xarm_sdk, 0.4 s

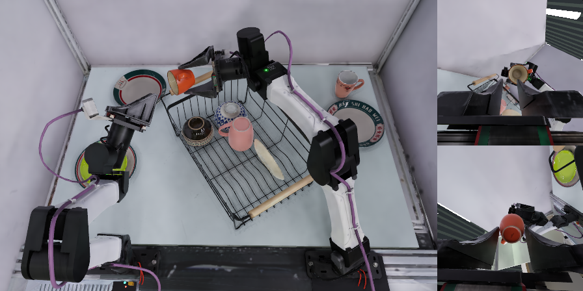R 394 119 329, -1 99 -17, -50 -15 -85, 60. L 345 211 314, 83 -34 45, -56 -45 70, 33. Camera -176 13 958, 51 3 -86, 2 -100 -2
right.set_servo_cartesian([394.2, 119.1, 328.9, -101.1, 29.4, -5.0])
right.set_gripper_position(600)
left.set_servo_cartesian([344.6, 210.9, 314.2, 57.5, -34.0, 87.6])
left.set_gripper_position(331)

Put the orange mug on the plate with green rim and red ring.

right.set_gripper_position(191)
left.set_servo_cartesian([389.8, 175.6, 320.5, 55.0, -30.1, 85.5])
left.set_gripper_position(339)
